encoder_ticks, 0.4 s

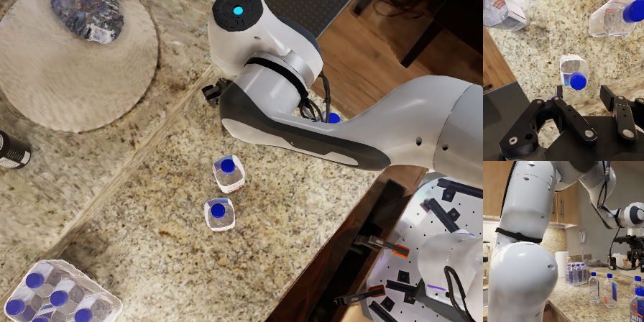R joints -6 11 4 -107 1 118 29, 608 -25 216, 0 0 -100, 50 87 0, 60. Camera 425 246 1150, 11 -17 -98, -85 -53 0
1979,2169,2088,834,2062,3390,2372,60

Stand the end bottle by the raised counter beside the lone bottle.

1980,2191,2090,797,2060,3448,2376,60
